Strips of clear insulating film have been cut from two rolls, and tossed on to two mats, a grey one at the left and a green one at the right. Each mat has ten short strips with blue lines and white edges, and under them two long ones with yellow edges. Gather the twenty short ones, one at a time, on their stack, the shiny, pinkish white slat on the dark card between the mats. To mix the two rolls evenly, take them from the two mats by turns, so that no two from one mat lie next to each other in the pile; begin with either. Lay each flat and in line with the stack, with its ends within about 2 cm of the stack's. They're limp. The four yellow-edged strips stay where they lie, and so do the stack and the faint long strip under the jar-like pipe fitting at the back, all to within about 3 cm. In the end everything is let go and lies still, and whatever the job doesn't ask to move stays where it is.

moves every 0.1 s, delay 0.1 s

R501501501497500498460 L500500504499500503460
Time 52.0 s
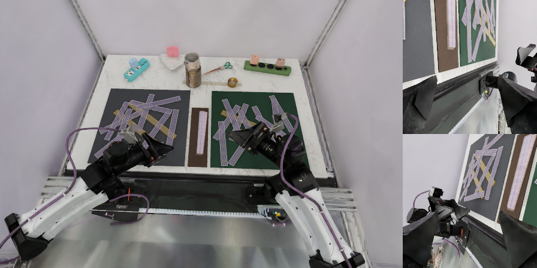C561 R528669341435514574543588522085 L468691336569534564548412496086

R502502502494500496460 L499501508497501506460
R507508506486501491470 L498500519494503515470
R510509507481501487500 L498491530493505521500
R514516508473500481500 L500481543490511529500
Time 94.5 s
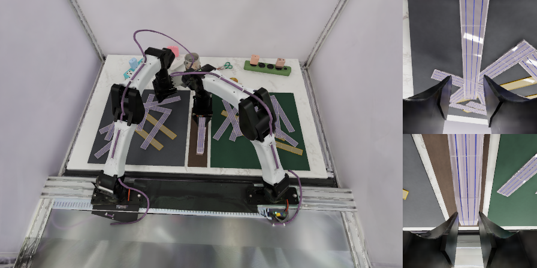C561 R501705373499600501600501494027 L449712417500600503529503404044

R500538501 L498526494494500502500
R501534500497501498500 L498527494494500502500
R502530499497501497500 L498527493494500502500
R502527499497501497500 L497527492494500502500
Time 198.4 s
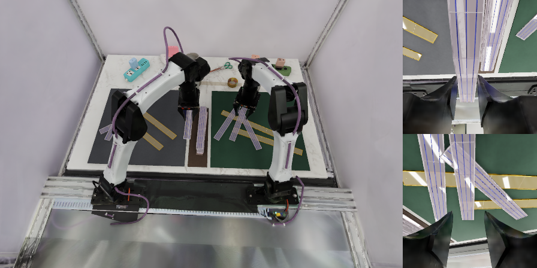C561 R546708387501600498592499460044 L491688372502600503600498492027

R498527506 L533526496498499502490
R499524506 L522530496496498503504
R499523505 L515529500496497504500
R499521504 L507532501497497503500
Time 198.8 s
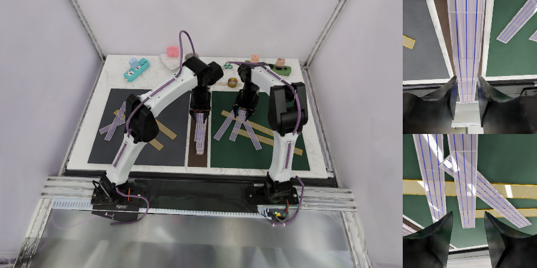C561 R546712387500600500592500460044 L500694370501600501600499491027

R499520503 L503535501497498503490
R499519502 L500536500498498502490
R500518501497500499500 L502533502500499501504
R500518500497500499500 L504527504
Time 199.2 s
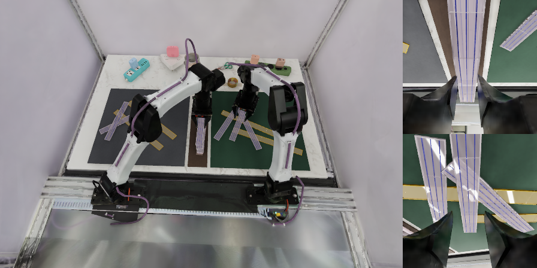C561 R546713388500600502592501460044 L499703369496600496600503492027

R500518500496500499500 L505519505502499498500
R500518500497500499500 L503513505502499498490
R500517499497500500500 L502510503
R500516500497500500500 L501507501501499499504
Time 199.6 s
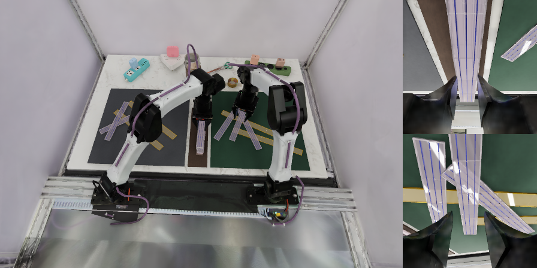C561 R546715388500600501592501460044 L500707370498600497600502492027

R500514499497500500500 L501505501
R500513500497500499500 L500504500
R500513500497500499500 L500503500501499500490
R500513500497500499500 L500503500
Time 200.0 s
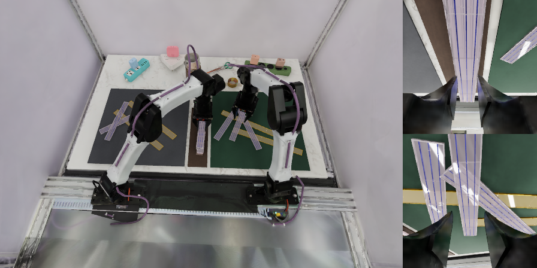C561 R546715388500600501592500460044 L500708370498600498600502492027

R500512500 L500502500501499500504
R500507501
R500501502 L500498501
L500497501501500499490
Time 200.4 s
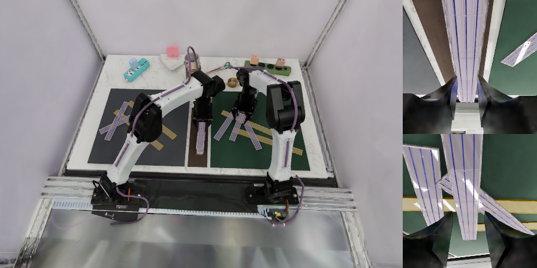C561 R546718387501600498592499460044 L500709370498600497600502493027

R499500502 L500496501
R499500502 L499498500500500500504
hold
hold
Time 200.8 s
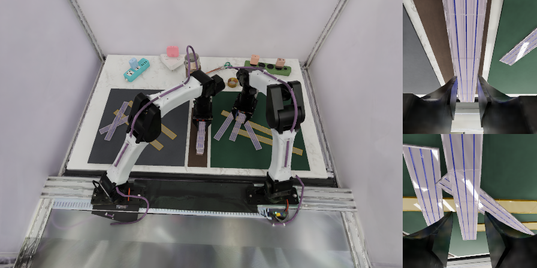C561 R546718387501600498592499460044 L500708370499600498600501493027

R499500502 L499501500500500500490
R499500502501500500476 L500501500500500500518
R500500502501500500476 L500501500500500500518
R499500503501500501481 L500500500500500500516
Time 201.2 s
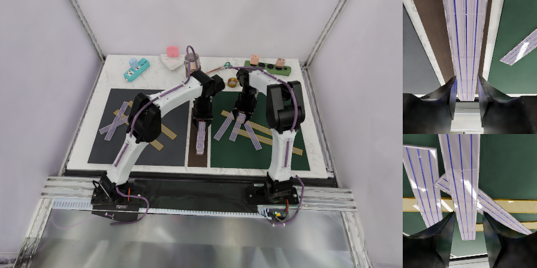C561 R546718387502600498592498460027 L500708370498600498600501493043

R499500503501500501493
R498500503501500501493
R498500503501500501494
R498500503501500501504
R499500503501500501490 L500495500
R499500503 L500490500
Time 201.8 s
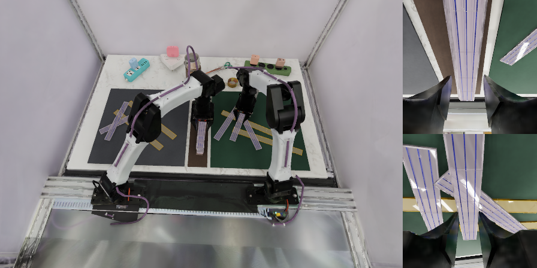C561 R546718387501600498592498460027 L500708370498600498600501493044

R499495502501500501504 L499480500
R498490502 L498470501
R498475502 L487472502500501500500
R499461502 L474479502
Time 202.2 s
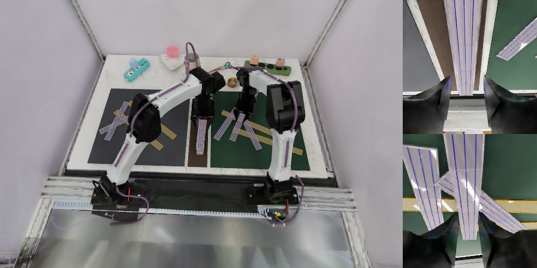C561 R545718388500600499592499460027 L501702371501600501600499493044

R500443499 L451490504498503502500
R502431491498499498500 L433495507498504503500
R495429479496496497490 L420499513499505501500
R487431469495494497490 L418499519501507499500
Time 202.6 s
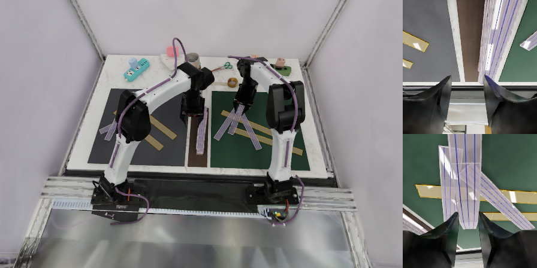C561 R544705394498600504592503460027 L483699371497600496600503493044

R471445454495489497504 L417502521502509498500
R458455444495485497500 L416503521502510498500
R449467440496482497500 L416505520502511499500
R446476440497481497500 L415505519502512499500
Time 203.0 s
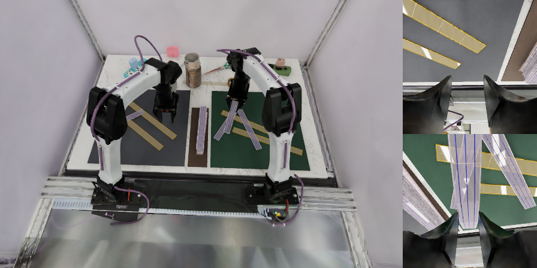C561 R530695385498600501597502475027 L456697376499600497600501492044

R456484448498485497500 L414505518501512500500
R468488455498489497500 L413505517501513500500
R486488467498494497500 L413507517500513500500
R498487477499498497500 L412510515500513500500
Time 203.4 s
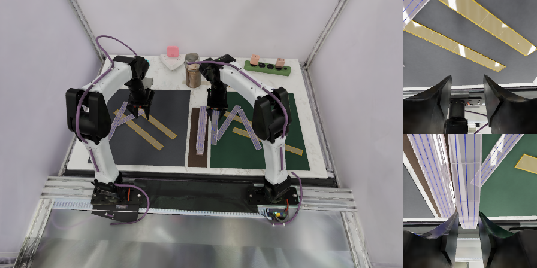C561 R512694373498600500600502493027 L430697381500600498599500488044

R507486485 L418516513500513500500
R510486487500501497500 L424522512499513500500
R511486488500501497500 L441525511498512500500
R511486488500501497500 L455528510497511500500
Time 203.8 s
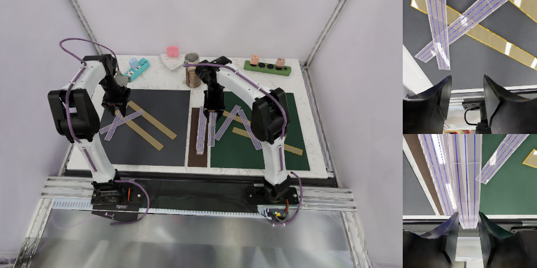C561 R512694372498600499600502493027 L405699383500600501599500483044

R512486488500501497500 L473525509497509500500
R512486488500501497500 L484519509498508500500
R511487489500501497500 L491513507499505500500
R509490492 L494512506498504500500
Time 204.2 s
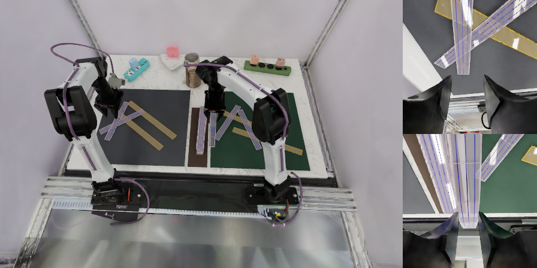C561 R513692370498600500600502493027 L400702385500600500597500477044

R506496496499500497500 L494512505498502500500
R504502498499500497500 L495512504497502500500
R501504500 L495512504
R499505502 L495511504
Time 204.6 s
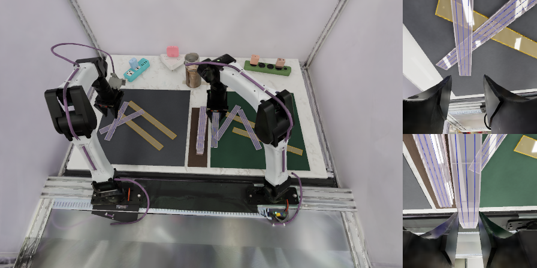C561 R515690369500600500600500492027 L399704385500600498597499475044

R498504502 L496505504
R498504502 L497499504
R498504502 L498496503
R498504502 L500497501
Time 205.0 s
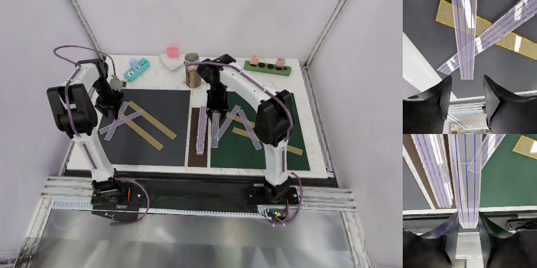C561 R515690369501600500600499492027 L398706386501600497597499474044

R499504502
R499503502
R499502502
R499501502
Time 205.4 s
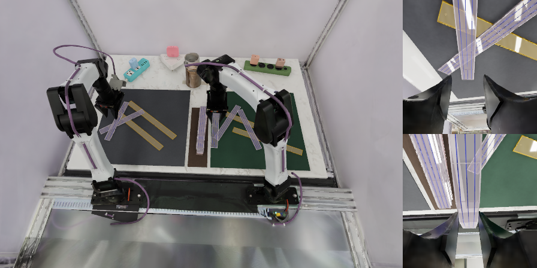C561 R515691369501600499600499492027 L398706386501600497597499474044

R499500502
hold
R495500502 L500503499
R491500503 L500507499
R479500508 L500515498
R469500512 L500523497500499500500
R464503512 L500529494
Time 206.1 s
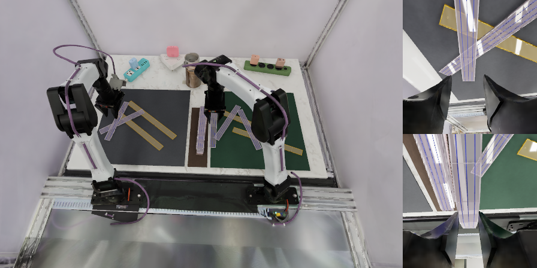C561 R510692372501600500600499493027 L398707387500600499597499474044

R467507509 L500530494
R479512503 L499526496
R488515502 L499523497
R497518499 L499520496
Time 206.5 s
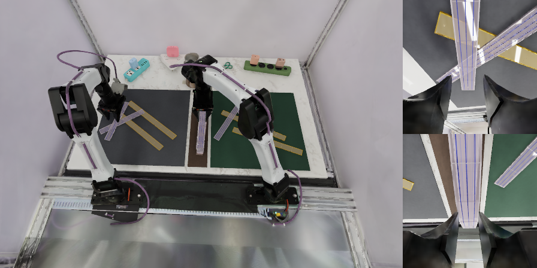C561 R501697374501600499600499494027 L398712387500600500597500474044

R499521500 L500519494497498499500
R500525500 L500519493496498499500
R498523502 L500519492496499499500
R497517504502501502500 L500519491496499499500
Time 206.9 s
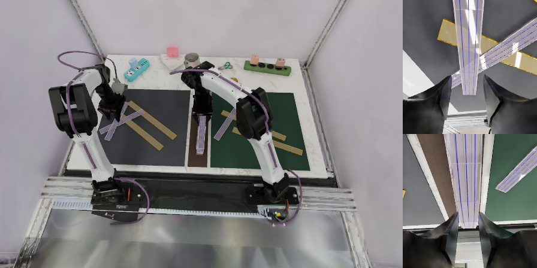C561 R501704373503600497600497493027 L398714388500600502597501474044

R497514504502501502500 L501518490496499499500
R498509503502501502500 L501517491496499499500
R498506503 L501516491496499499500
R499502502 L501515491496499499500
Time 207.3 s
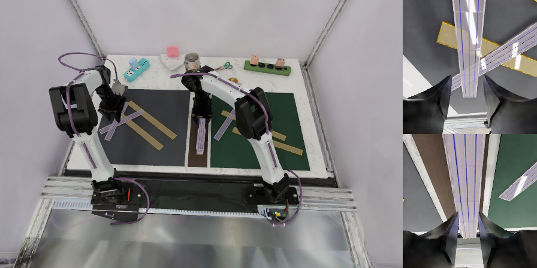C561 R501708373502600498600498493027 L398715387500600502597501475044

L501515490495499499500
L501514490495499499500
L501514490495499499500
L501512491496499499500
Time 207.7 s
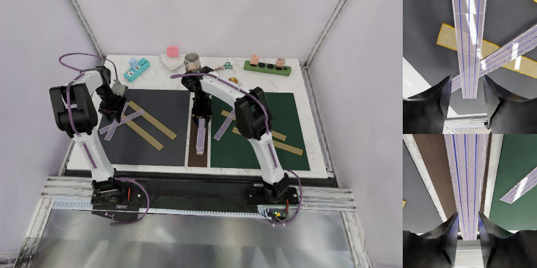C561 R500708374501600498600499493027 L398717387500600500597500475044

L500508494
R501497500 L500502498
R500497500
R500497500
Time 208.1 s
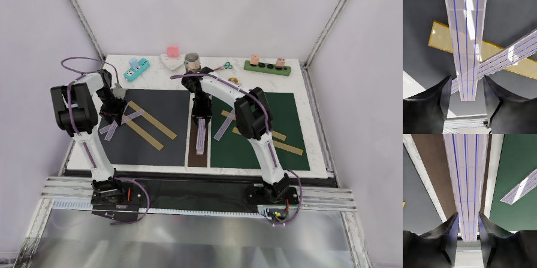C561 R500708374501600498600498492027 L398719385500600498597499475044

R500497500
R500497500
R500497500
R500497500
R500497500
R500498500
R500498500
R500498500
R499498500
hold
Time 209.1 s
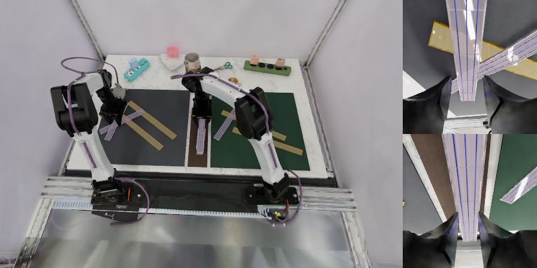C561 R501708374501600498600499492027 L398719385500600498597499475044

hold
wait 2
R500499500500500500518 L500499501500500500476
R500499500500500500518 L500500501500500500476
R500500500500500500515 L500500501500500500482
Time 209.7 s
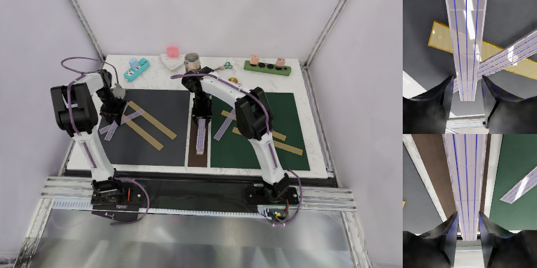C561 R501708374501600499600499492043 L398719385501600498597499476027

L500499500500500500493
L500499500500500500493
L500500500500500500494
L500500500500500500504
R500495500
R500490500 L500499500500500500490
R501480501 L500495500
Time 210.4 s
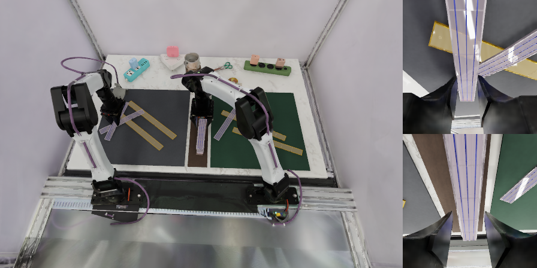C561 R501708374501600499600499492044 L398719385501600498597499476027

R502470502 L500490500500500500504
R513471502500497500500 L500475500
R525478501499494499500 L500460502
R548488501498490499500 L501441502
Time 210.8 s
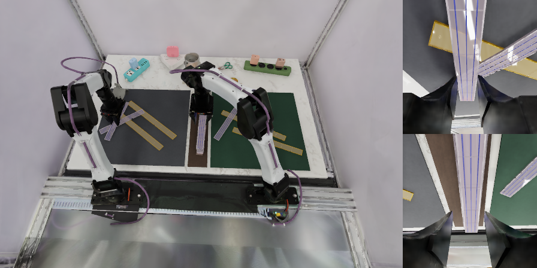C561 R501700375499600501600501494044 L398717385501600497597499476027

R565495503498487498500 L502427502
R581502504498483498500 L513424495
R583503510499479500500 L524427489
R582510513501476501500 L545443481497498500500
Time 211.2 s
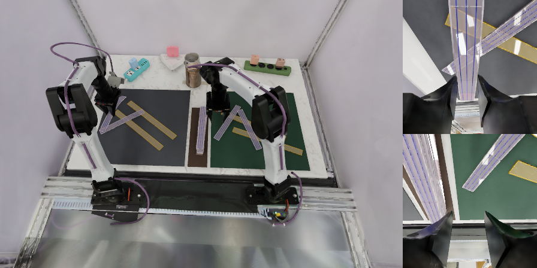C561 R524698374502600497600498502044 L398699388500600501597500477027

R580515514501475501500 L562457479496498500500
R569522512501476501500 L577472477497496500500
R558524511501478501500 L584480477498494500490
R538521510502481501500 L586485478500491500490
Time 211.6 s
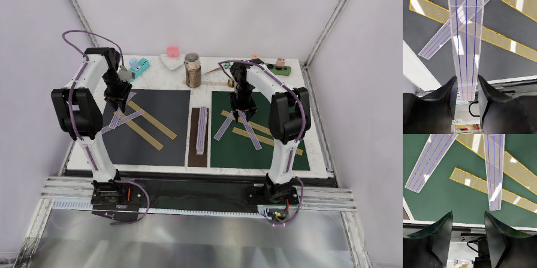C561 R548702377501600497599499517044 L420691384500600499597500476027

R524516509502485501500 L586490476499490500504
R511509508502489501500 L585493476498489501500
R505505507502493501500 L585494477498488501500
R502504504501495501500 L585495479499488501490
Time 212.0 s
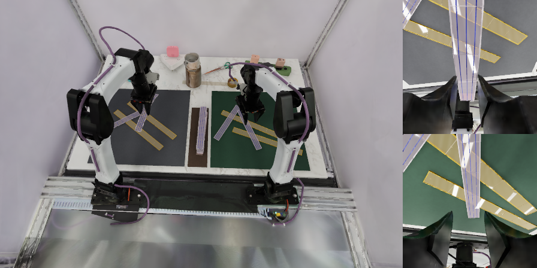C561 R553705378501600498596500528044 L447689378500600499598500479027

R502504503500497501500 L586496484499488501490
R502504502 L580501486498488501504
R502504501 L573503486498489501500
R501504501 L556503487498490502500
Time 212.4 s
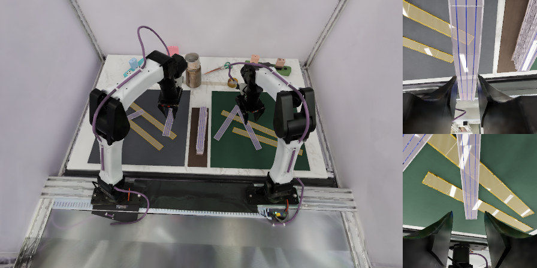C561 R554705379501600499596500530044 L475690373501600500599499485027

R500504500 L543501488498491502490
R500503500 L525498492498493502490
R500503499 L512497495498495502504
R500503499 L504497495498497502500
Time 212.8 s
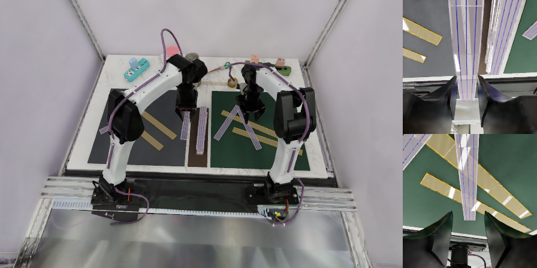C561 R554705379500600499595500530044 L486691371500600500600500491027

R500502499 L501497496
R499502499 L501498496
R499502499 L501498497
R499502499 L501498497
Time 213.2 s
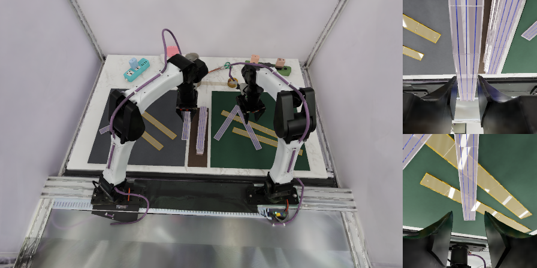C561 R554705379500600499595500530044 L486690371500600499600500493027

R499502499 L501499498
hold
hold
hold
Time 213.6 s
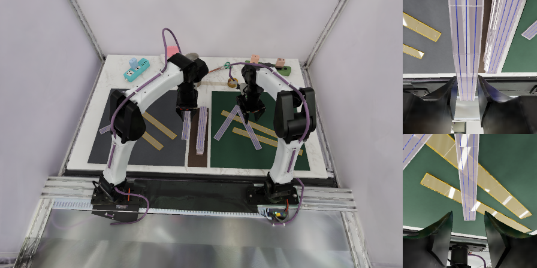C561 R554705379500600499595500530044 L486690371499600498600501494027

hold
hold
hold
hold
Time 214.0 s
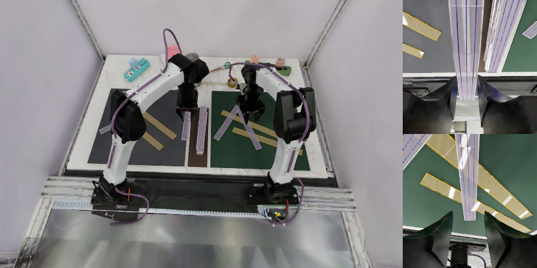C561 R554705379500600499595500530044 L486690370499600498600501493027

L500499501500500500490
hold
L500500500500500500504
hold
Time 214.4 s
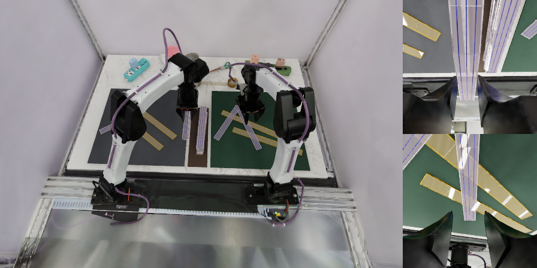C561 R554706379500600499595500530044 L486690371499600499600501493027

hold
R500504500 L503501499500500500490
R500508500 L507501499
R500516499 L520502499500500500504
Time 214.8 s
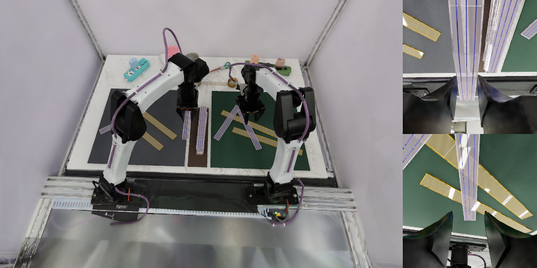C561 R554706378500600498595500530044 L486690371499600499600501493027

R500522500 L531503499501500499500
R500524502 L536507499
R499524505 L534511496501499499490
R499519507503500500500 L523516497499498500490
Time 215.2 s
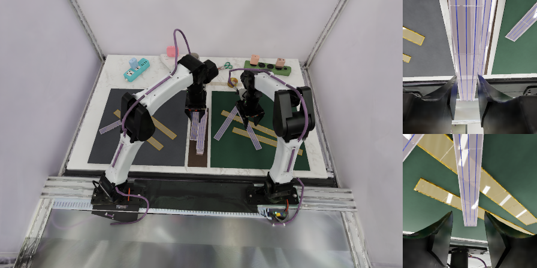C561 R555713377501600496595501530044 L497692370500600500600500491027

R499514507503500500500 L514519498498498502504
R499509506503500500500 L507521501
R499507506503500500500 L504523503
R500506504 L502523503501499499490
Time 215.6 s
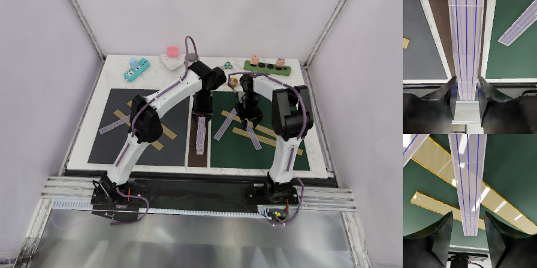C561 R554717377500600497595500530044 L500698369497600497600503492027

R500506504 L502525503
R500505503 L504517504503499497504
R500504503 L506508506505499495500
R500504503 L506501506505499495500
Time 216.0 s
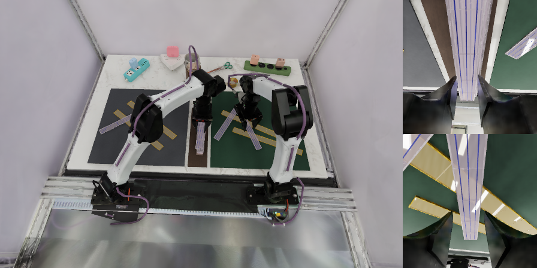C561 R554718378500600498595500530044 L499708368495600494600505492027

R500503502 L505496506505499495490
R501502502 L504496505504499496490
R501501502 L503496505504499496504
R501501502 L503496505504499496500
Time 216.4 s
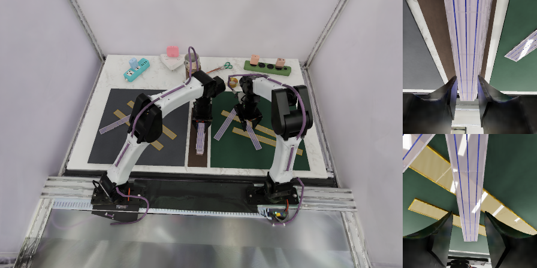C561 R554719378500600498595500530044 L499708368495600495600504492027

R500501502 L504496505504499497500
R500501502 L504496505503499497490
R501501502 L503496504502500498490
R501501502 L502496504502500498504
